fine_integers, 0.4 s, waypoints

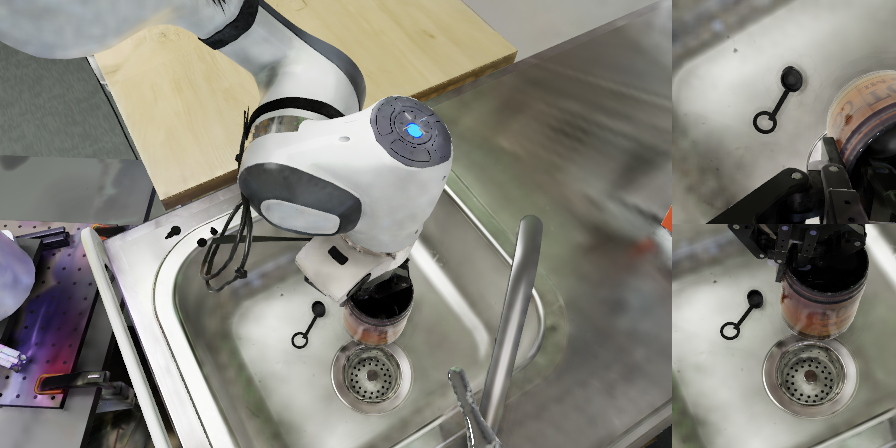R 553 -29 -39, -13 2 -99, 99 6 -13, 10. Camera 550 -322 610, -2 53 -85, 100 5 0
55255,-2860,-3871,-20770,-22003,1116,980

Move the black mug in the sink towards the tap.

59531,-1011,-4500,-16981,-25379,1697,13
